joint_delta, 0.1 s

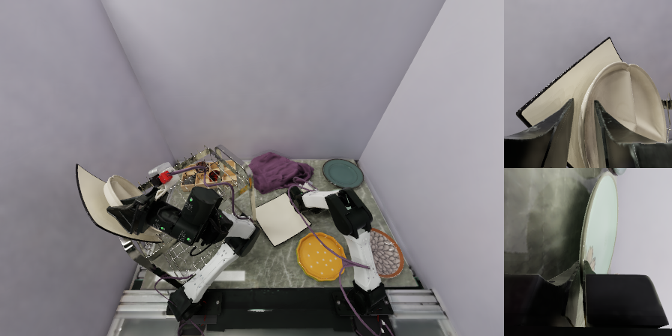R joints 24 131 79 -31 69 5, 403 -288 31, 43 -83 -37, -2 -41 91, 6. L joints 134 13 73 -19 58 -11, 125 385 511, 33 87 36, 89 -16 -42, 28. Camera -101 72 880, 67 2 -74, 0 -100 -3

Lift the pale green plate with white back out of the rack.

R500507483515461510494 L505496486528519479493
